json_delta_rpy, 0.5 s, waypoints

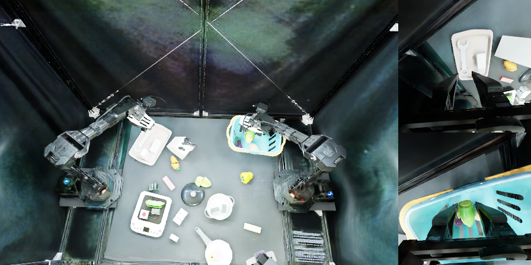R 291 -269 73, 20 -6 -98, -38 -93 -2, 42. L 271 282 127, 0 0 -100, -48 -88 0, 32. Camera -242 4 1248, 41 0 -91, 1 -100 1

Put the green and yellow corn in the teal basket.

{"right": {"position": {"x": 0.1, "y": -1.4, "z": -5.7}, "rotation": {"roll": -0.4, "pitch": 0.6, "yaw": -0.1}, "grip": 0.59}, "left": {"position": {"x": -0.1, "y": 0.1, "z": -0.2}, "rotation": {"roll": 0.0, "pitch": 0.0, "yaw": 0.1}, "grip": 0.52}}
